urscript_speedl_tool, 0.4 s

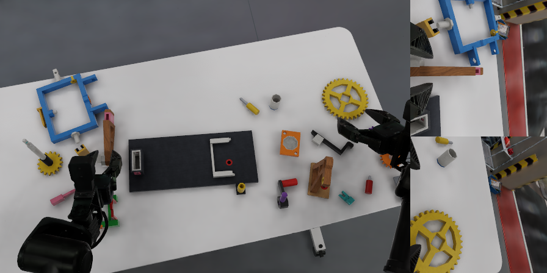R 381 1022 472, -46 51 73, 89 28 36, 96. L -262 1036 359, -2 56 83, 100 0 3, 36. Camera 1099, 0 93 37, 100 0 0

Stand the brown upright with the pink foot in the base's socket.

speedl(in_tool([0.000, 0.000, 0.000, 0.00, 0.00, 0.00]), a=5) # right
rq_move(0) # right
speedl(in_tool([0.000, 0.003, 0.047, 0.00, 0.00, 0.00]), a=5) # left
rq_move(159) # left
